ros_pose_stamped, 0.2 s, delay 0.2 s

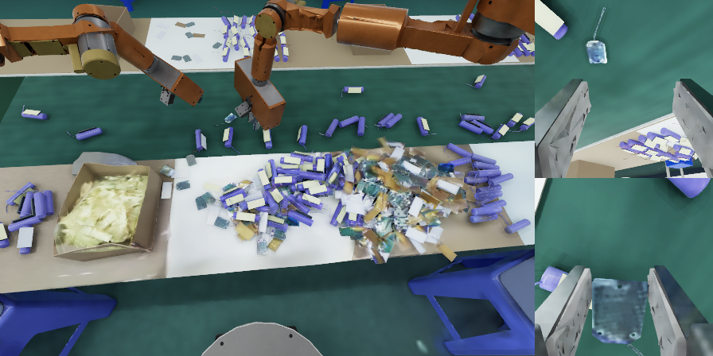R 769 -32 73, 6 10 -99, 89 44 10, 24. L 817 126 135, 35 -33 -88, 69 72 1, 36. Base. Head -6 62. Camera 296 -5 624, 47 -8 -88, -9 -99 4
right_pose: {position: {x: 0.7692, y: -0.0322, z: 0.0731}, orientation: {x: 0.524, y: 0.850, z: 0.058, w: 0.002}}
right_gripper: {position: 0.0236}
left_pose: {position: {x: 0.8175, y: 0.1262, z: 0.1347}, orientation: {x: 0.363, y: 0.898, z: -0.089, w: 0.231}}
left_gripper: {position: 0.0357}
base: {forward: 0.0000, left: 0.0000, turn_left: 0.000}
head: {pan: -0.106, tilt: 1.080}

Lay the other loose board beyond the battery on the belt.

right_pose: {position: {x: 0.8274, y: -0.0508, z: 0.0398}, orientation: {x: 0.592, y: 0.803, z: 0.062, w: 0.020}}
right_gripper: {position: 0.0176}
left_pose: {position: {x: 0.8176, y: 0.1264, z: 0.1349}, orientation: {x: 0.363, y: 0.898, z: -0.089, w: 0.231}}
left_gripper: {position: 0.0354}
head: {pan: -0.104, tilt: 1.078}
